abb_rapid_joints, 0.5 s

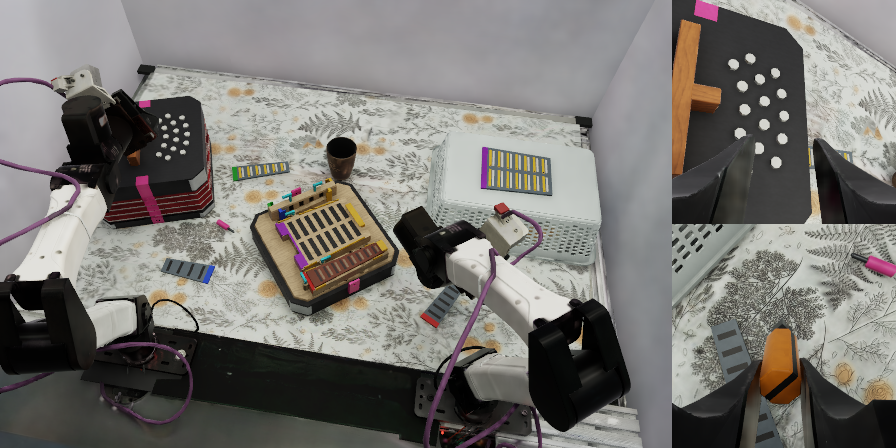R joints 38 64 41 -61 57 84, 211 -299 120, 55 -64 -53, -76 -65 0, 20. L joints 13 56 44 -4 4 -27, 345 363 250, 95 16 -27, 27 -84 47, 33. Camera -328 -114 988, 56 9 -82, 17 -98 1
T_ROB_R: MoveAbsJ [37.5,64.5,40.7,-61.3,57.2,84.3], vmax, fine, tool0;
T_ROB_R: g_MoveTo 20.0;
T_ROB_L: MoveAbsJ [13.2,55.5,43.9,-4.3,3.5,-26.9], vmax, fine, tool0;
T_ROB_L: g_MoveTo 33.5;

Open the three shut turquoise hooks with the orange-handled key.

T_ROB_R: MoveAbsJ [36.2,64.7,26.4,-49.4,61.3,87.0], vmax, fine, tool0;
T_ROB_R: g_MoveTo 17.2;
T_ROB_L: g_MoveTo 34.3;
